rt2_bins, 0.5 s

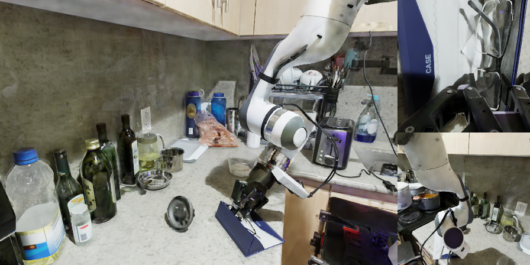R 422 38 36, 34 52 -78, 43 65 62, 32. Camera 224 578 474, 50 -81 -31, -85 -53 1

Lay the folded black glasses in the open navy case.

0 128 128 128 128 128 128 253
